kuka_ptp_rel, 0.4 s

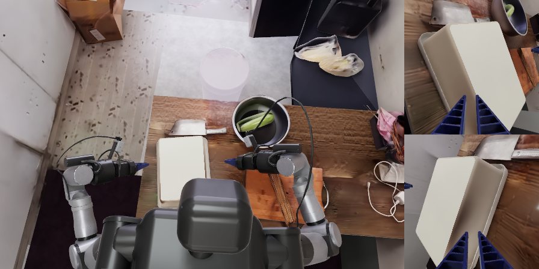R joints -12 -41 8 -112 -84 72 -89, 331 -97 156, 21 78 -59, 42 -62 -66, 15. L joints 5 29 27 -111 84 91 101, 300 241 158, 38 -71 -59, -26 -70 67, 15. Camera 24 0 1335, 33 1 -94, 5 -100 0

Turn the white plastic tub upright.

R: PTP_REL {A1 -1.19, A2 2.34, A3 2.12, A4 3.21, A5 -1.89, A6 0.74, A7 -1.43}
R: GRIP(0.0)
L: PTP_REL {A1 1.03, A2 3.17, A3 -2.05, A4 5.09, A5 5.37, A6 -0.49, A7 2.73}
L: GRIP(0.0)
